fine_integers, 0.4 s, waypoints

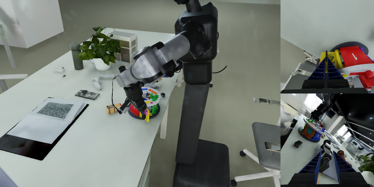R 221 -186 116, 47 88 0, 66 -36 65, 41. L 219 246 70, -17 -19 -97, 75 -66 0, 7. Camera -52 1177 834, 25 -80 -54, -96 -29 0
22091,-18568,11566,-12850,-16011,-20269,4129,21889,24551,6972,27475,12404,-3509,680

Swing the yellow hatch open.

22091,-18565,11568,-12869,-16003,-20271,4232,23303,25121,6954,29315,8435,-3756,0
